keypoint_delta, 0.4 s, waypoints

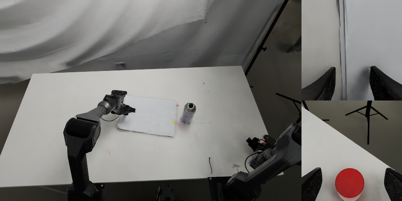R 565 912 305, 59 60 54, 68 -1 -74, 79. L -165 912 507, 4 95 30, 99 0 -13, 42. Camera 943, -1 84 54, 100 1 0

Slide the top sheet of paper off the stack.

R497512500502499499497500506 L498511501496500503505500501
